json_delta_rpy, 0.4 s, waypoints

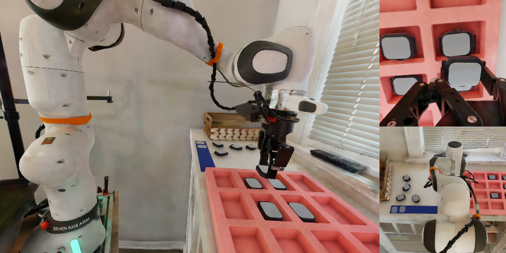R 515 -208 76, 0 0 -100, 44 90 0, 52. Camera 150 -474 286, 39 89 -26, 92 -38 7

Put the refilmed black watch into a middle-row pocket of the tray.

{"arm": {"position": {"x": -93.1, "y": -143.0, "z": 7.6}, "rotation": {"roll": -0.5, "pitch": 0.0, "yaw": 2.0}, "grip": 0.13}}
